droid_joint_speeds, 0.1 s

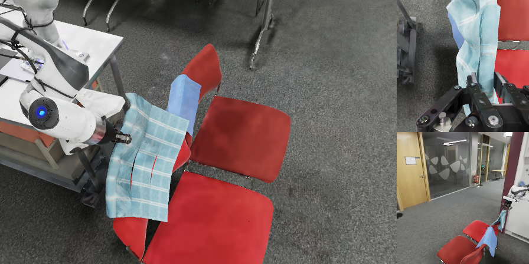R joints 88 -54 -116 -98 -21 113 63, 522 -321 897, 12 50 -86, 99 0 14, 30. Camera 938 -782 1705, -21 56 -80, 94 35 0

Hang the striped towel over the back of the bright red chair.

[0.00, -0.01, 0.00, 0.00, -0.01, 0.00, 0.00, 1.00]
